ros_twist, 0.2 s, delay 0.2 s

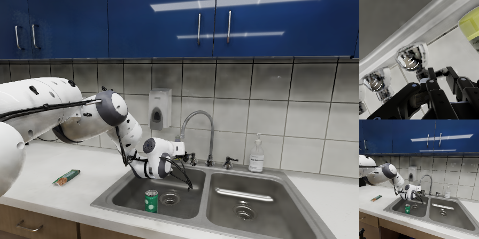R 875 -152 67, 87 -31 -38, 46 78 43, 21. Camera -101 -347 432, 96 24 -15, 25 -97 3

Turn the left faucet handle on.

twist: {linear: {x: -0.004, y: -0.004, z: -0.001}, angular: {x: 0.00, y: 0.00, z: 0.00}}
gripper: {position: 0.020}
